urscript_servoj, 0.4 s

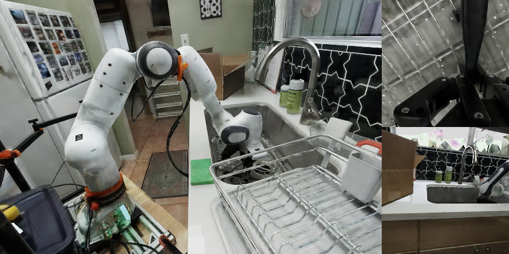R joints -22 37 -6 -116 12 151 38, 515 -273 47, -1 4 -100, 97 26 0, 16. Camera -113 -626 683, 60 67 -44, 70 -70 -11
servoj([-0.3794, 0.6463, -0.1020, -2.0259, 0.2028, 2.6428, 0.6592])
rq_move(208)

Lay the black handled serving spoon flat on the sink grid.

servoj([-0.3768, 0.6379, -0.1047, -2.0347, 0.2002, 2.6416, 0.6617])
rq_move(255)
